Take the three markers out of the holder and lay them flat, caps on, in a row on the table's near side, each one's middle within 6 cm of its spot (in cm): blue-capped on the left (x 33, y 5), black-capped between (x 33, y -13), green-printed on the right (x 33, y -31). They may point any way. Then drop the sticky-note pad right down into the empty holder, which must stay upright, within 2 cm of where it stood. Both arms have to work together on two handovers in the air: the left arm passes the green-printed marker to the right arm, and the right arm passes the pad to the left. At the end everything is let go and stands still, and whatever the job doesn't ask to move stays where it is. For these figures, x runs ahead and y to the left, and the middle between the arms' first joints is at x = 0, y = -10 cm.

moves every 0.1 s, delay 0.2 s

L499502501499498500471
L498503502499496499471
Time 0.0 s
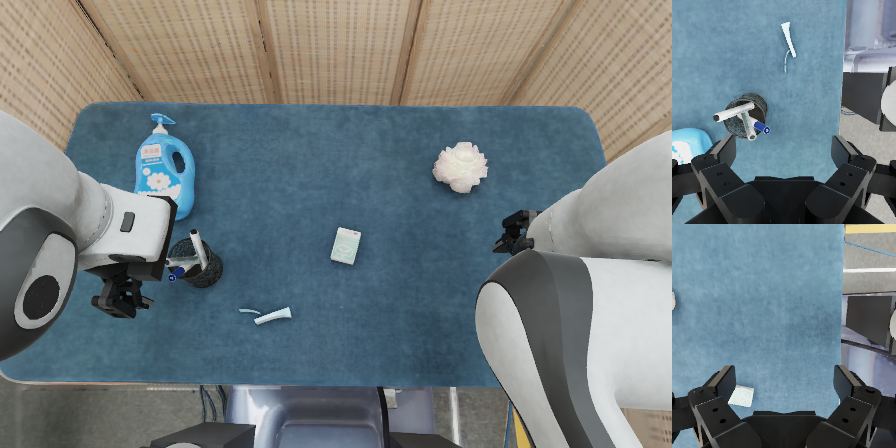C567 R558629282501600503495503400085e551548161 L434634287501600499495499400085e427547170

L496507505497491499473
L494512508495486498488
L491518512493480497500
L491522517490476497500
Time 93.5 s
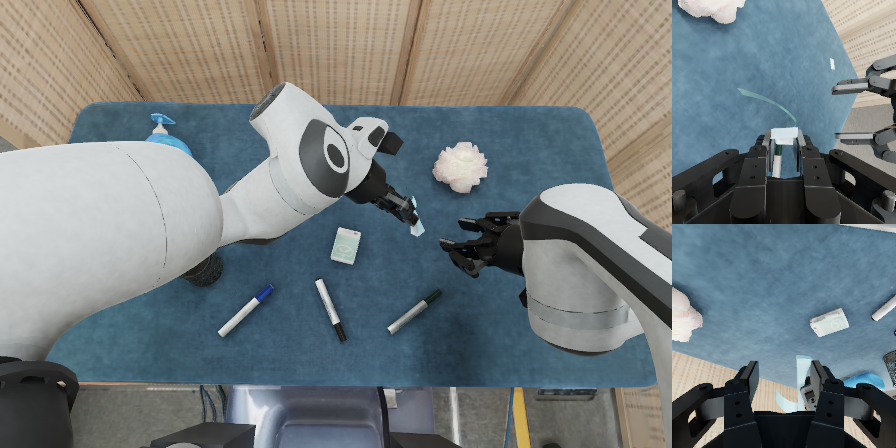C567 R555654311455577545428499430046e555539193 L531659320567572481551437441018e439551245

R522493489489499489500 L446497489509505505490
R517493492491499492500 L456497490507504505490
R518490495492499492500 L454498490508504505490
R519489496492499491500 L453498490508505505490
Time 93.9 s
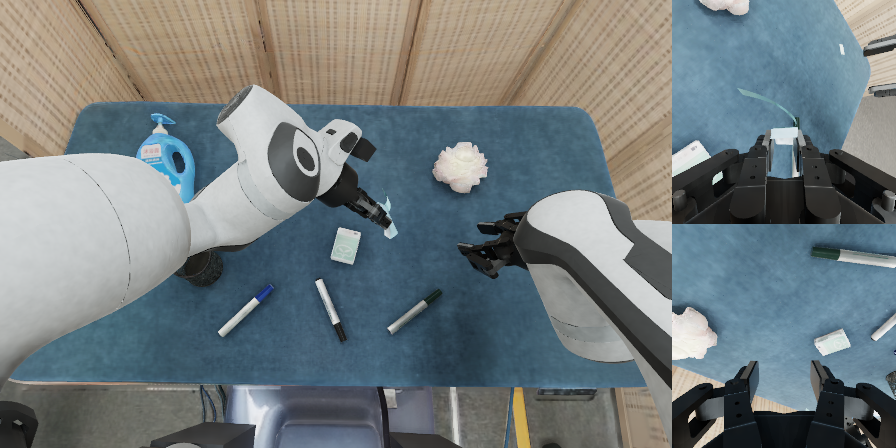C567 R561653308464586537428500430046e553540190 L517659318564575484549444433018e436547238

R522489496491499490500 L448500490509506505490
R517489497493500492500 L456499491507505505490
R515490497493500493500 L453499491507505505490
R514491497493500493500 L452499490508506506490
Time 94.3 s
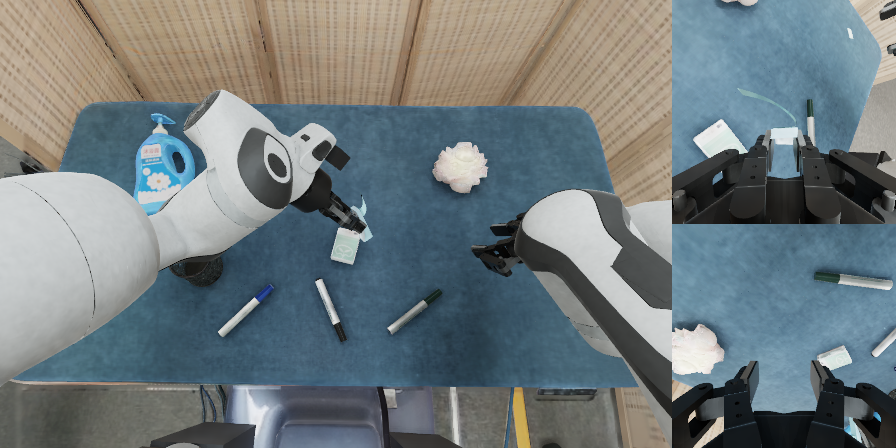C567 R566652307470590531428500430046e552540189 L506660317561578487547450427018e435544233

R515491496493499493500 L447499489509507507490
R512492497495499494500 L455499490507505506490
R509493499496499496500 L454498490507505506490
R506494499498499497500 L453498490507506506490
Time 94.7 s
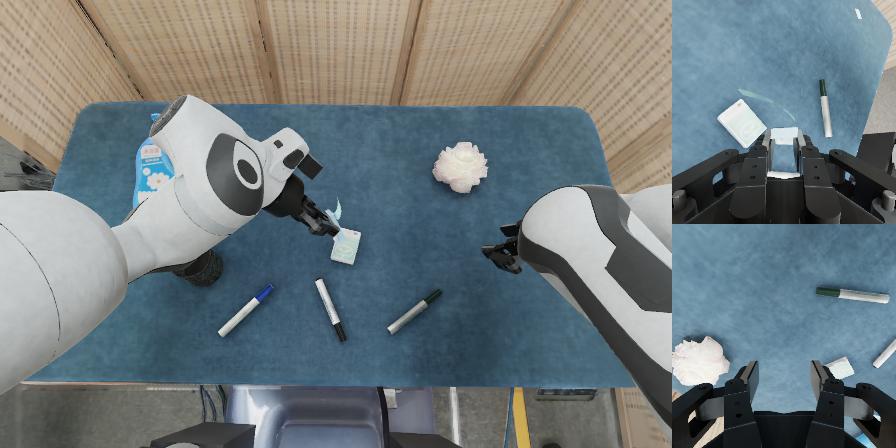C567 R570650306475593525428500430046e550540190 L493661316557581490545459421018e434542227

R504495499498499498500 L448499489508507506490
R503496499 L456498491506505505490
R503496499 L454498490506505506490
R503496500 L453498490507506506490
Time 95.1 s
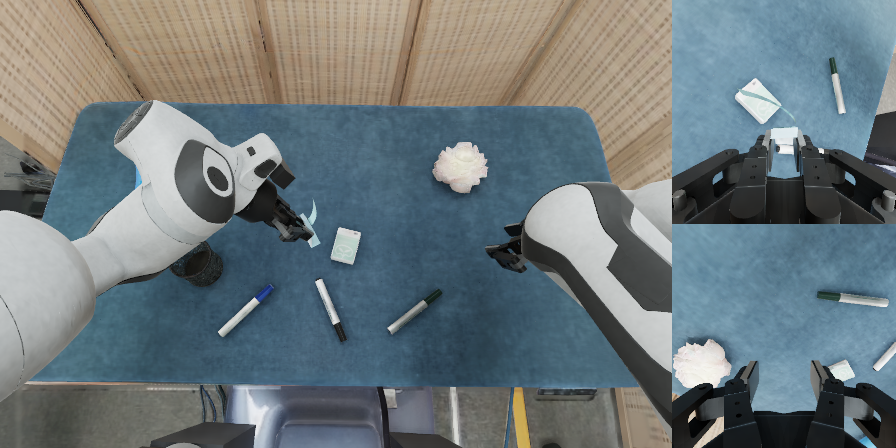C567 R570650305475594524429499430046e550540190 L482661314554584492542465416018e434541223

R502497500 L449498489508507507490
R501498500 L457498490506506505490
L456498490506506506490
L454498489507506506490
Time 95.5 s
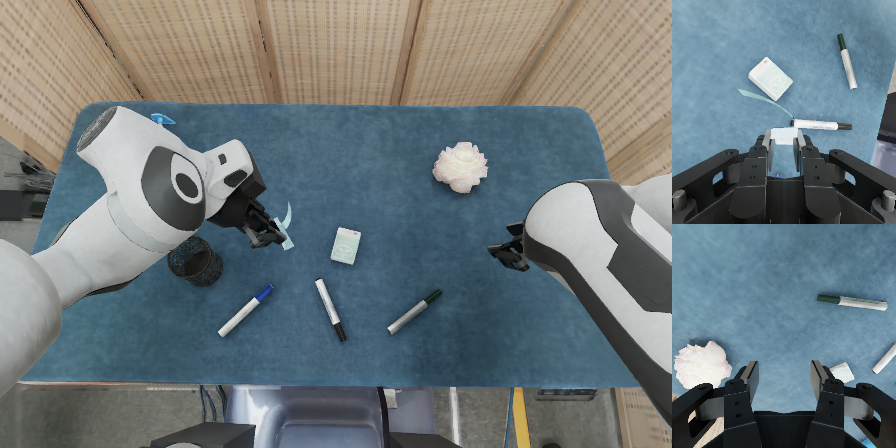C567 R571649306477594523429500430046e550540190 L469662313550587495538473411018e433540218

L449498489508507506490
L457498490506505505490
L455498490506506506490
L454498490507506507490
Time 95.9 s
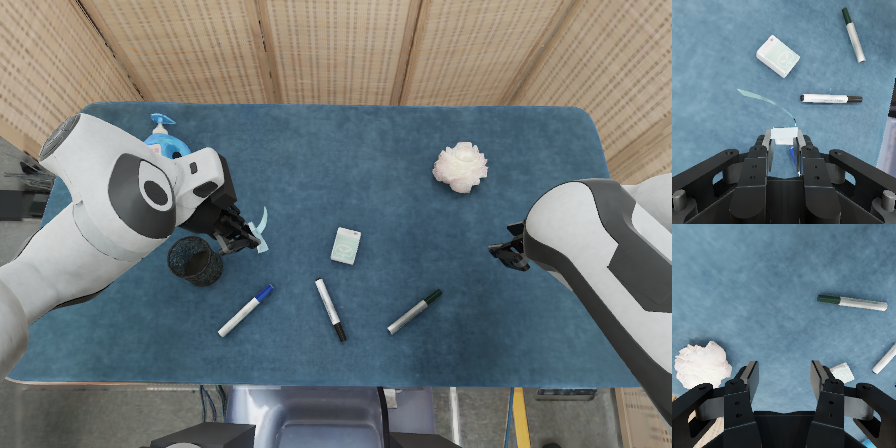C567 R571649306477594523429500430046e550540190 L457662311546589498533480408018e432540214

L450498490507507507490
L458498492506505506490
L456499491506506506490
L455500491507506507490
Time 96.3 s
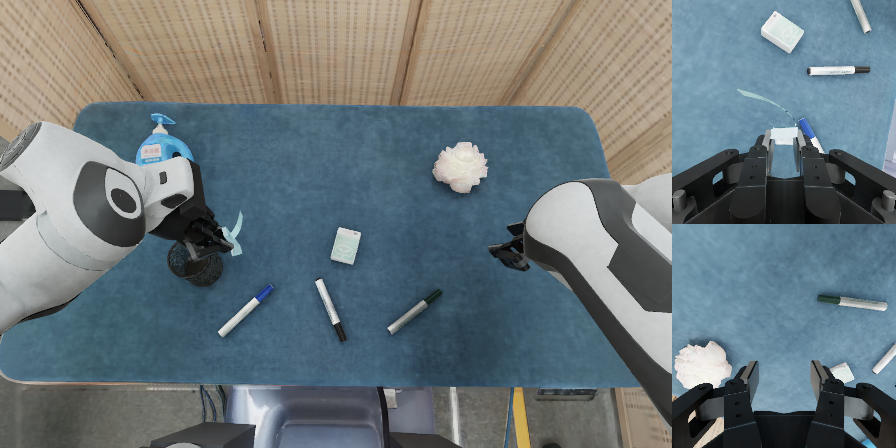C567 R571649306477594523429500430046e550540190 L445663309543590500528487405018e432539212

L450500491508507508490
L459499493506505507490
L459504493506505507490
L459509493507505507490
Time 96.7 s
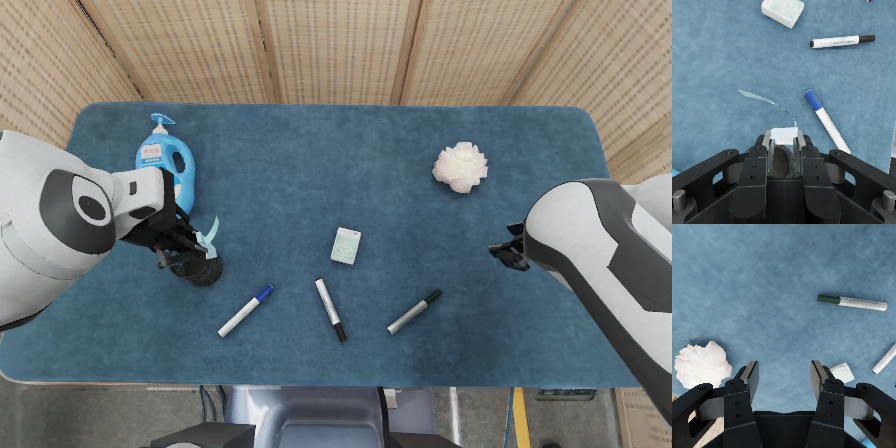C567 R571649306477594523429500430046e550540190 L434663307539592502522493403018e431539210

L467509494506504506490
L473517495504503505490
L480521496503502504490
L486520499502502504490
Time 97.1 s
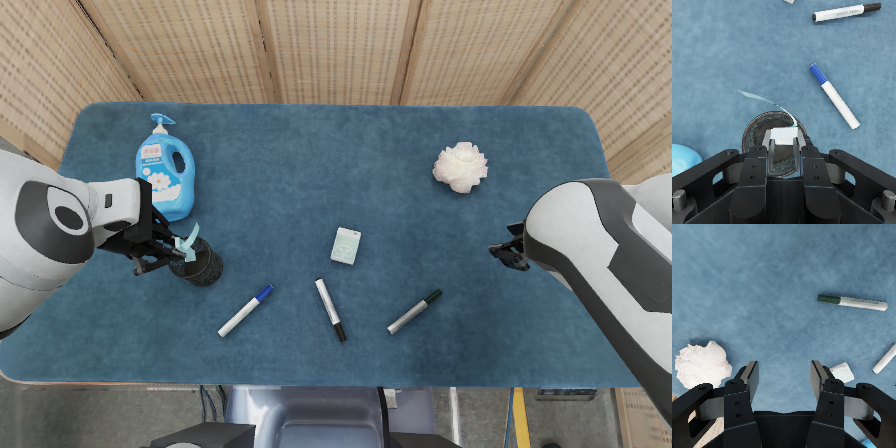C567 R571649306477594523429500430046e550540190 L426666306536593505518498402018e430539210

L489523501501501503490
L492523503
L493523505
L495521506
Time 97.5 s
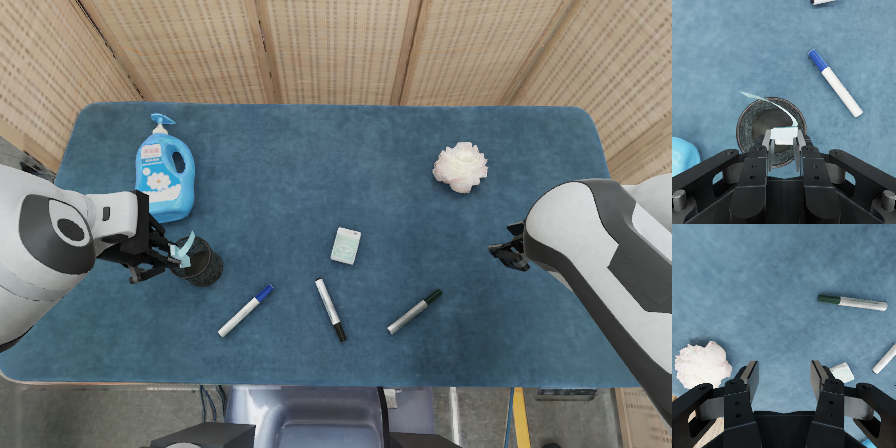C567 R571649306477594523429500430046e550540190 L424670304534594505516500401018e429539211

L496517506
L497515507
L498514507
L498515507
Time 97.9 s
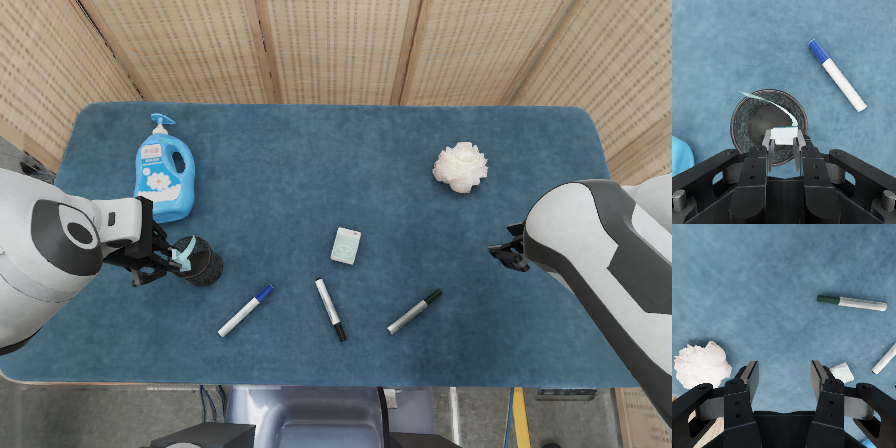C567 R571649305477594523429500430046e550540190 L423674304534594504516499401018e428540215

L499515507
L499513507
L499510507
L499508507
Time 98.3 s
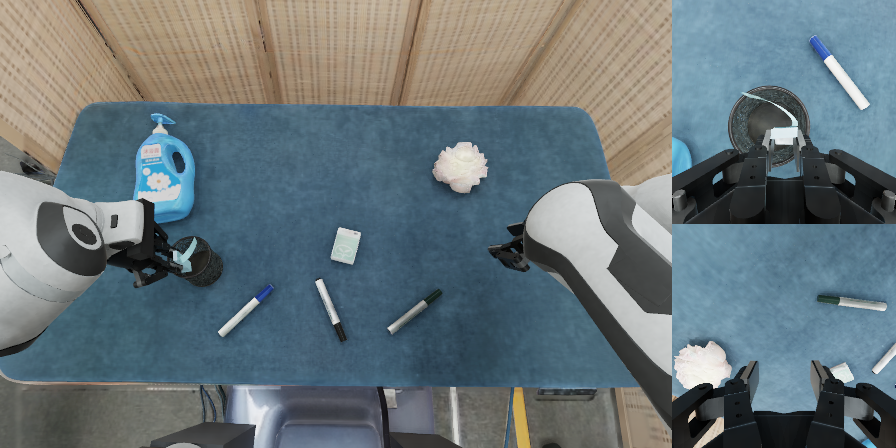C567 R571649305477594523429500430046e550540190 L423676304534594504516499401018e428540216

L499506507
L499505507
L499505507
L499505506
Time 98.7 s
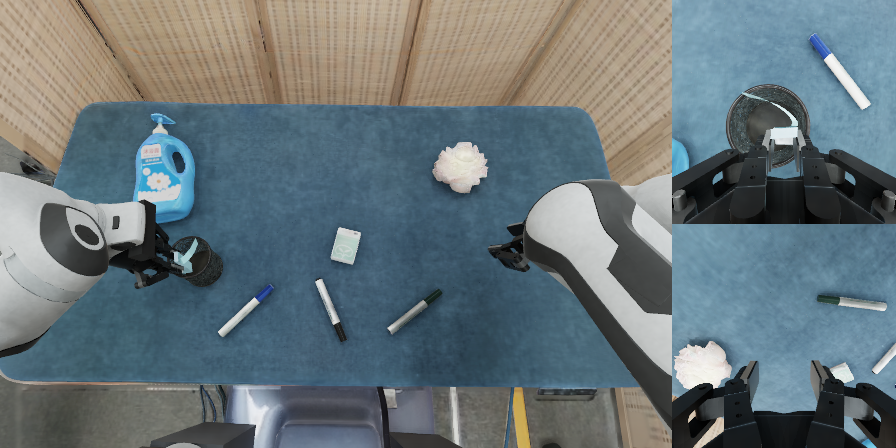C567 R571649305477594523429500430046e550540190 L423677304534594505516500401018e427540218

L499505504
L499503503
L499501503
L500499503
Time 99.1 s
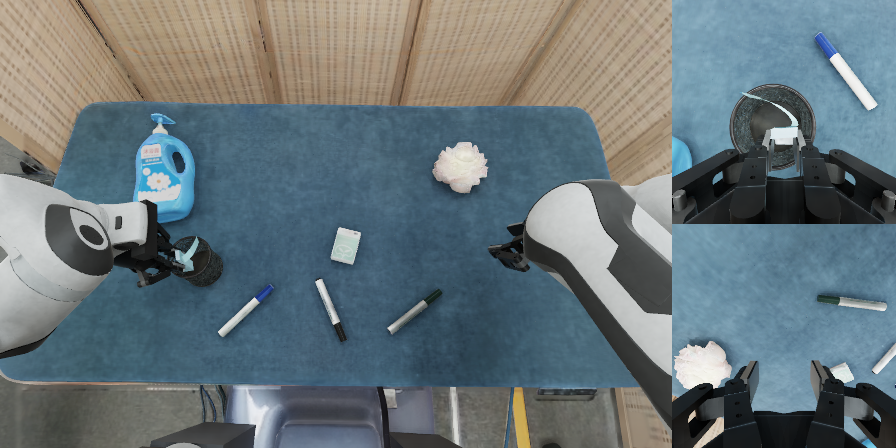C567 R571649305477594523429500430046e550540190 L423679305533594506517500401018e427540219

L500498503
L501498501
hold
hold
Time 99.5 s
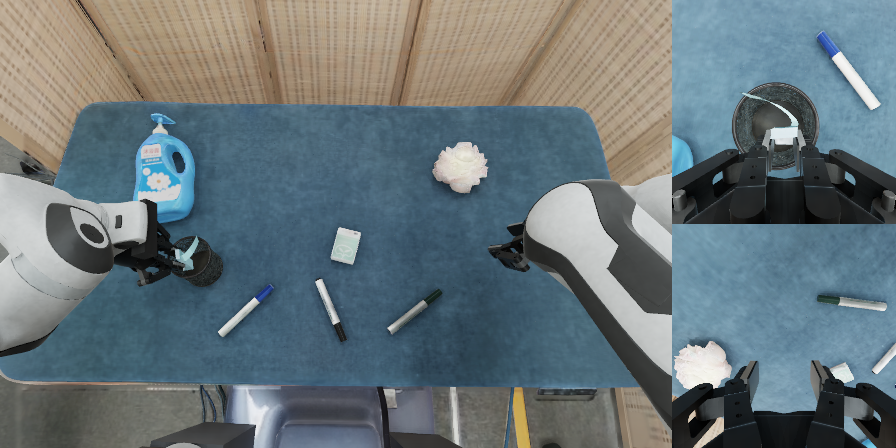C567 R571649305477594523429500430046e550540190 L422679306533594506517500401018e426540219

hold
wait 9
L500499499500500500514
L500499499500500500514
L500499499500500500514
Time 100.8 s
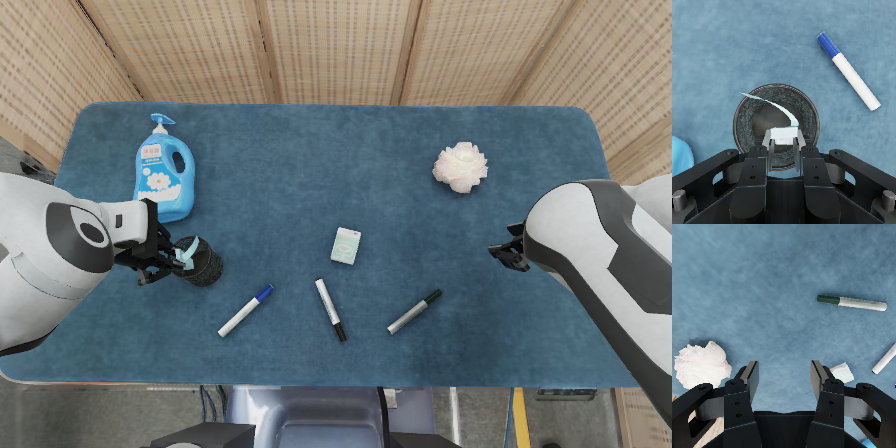C567 R571649305477594523429500430046e550540190 L423679306533594506517500401018e426540219

L500499499500500500506
hold
hold
hold
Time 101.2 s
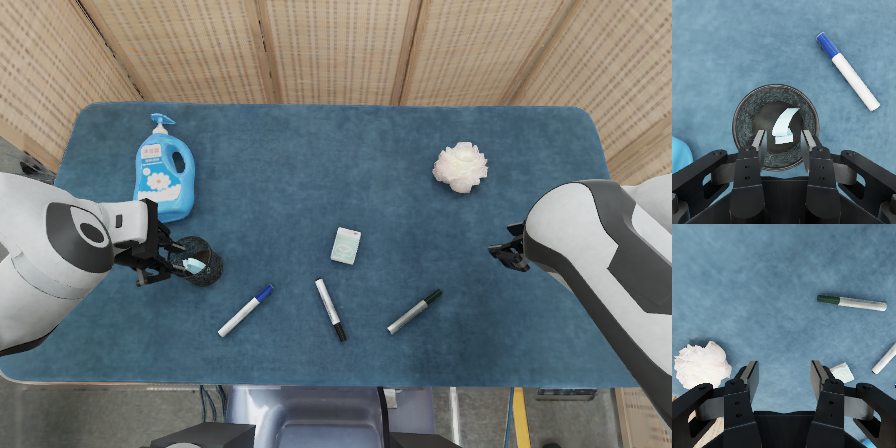C567 R571649305477594523429500430046e550540190 L423679306534594506517500401032e426540219

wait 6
L499495499
L499492499
L499482499
L499472498
L498459493499499505500
